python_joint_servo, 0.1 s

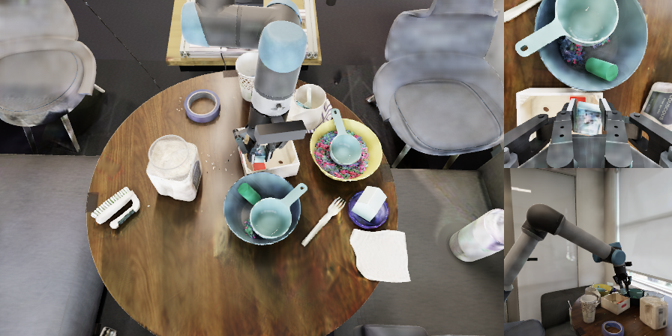R joints -185 -58 86 -130 -96 -20, 724 52 121, 18 -11 -98, 25 -96 16, 28. Camera 1110 33 815, -45 0 -89, -1 100 1
arm.servo_j([-3.222, -1.011, 1.505, -2.262, -1.668, -0.357])
arm.gripper.move(0.028)

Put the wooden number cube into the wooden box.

arm.servo_j([-3.167, -1.103, 1.681, -2.339, -1.846, -0.258])
arm.gripper.move(0.000)
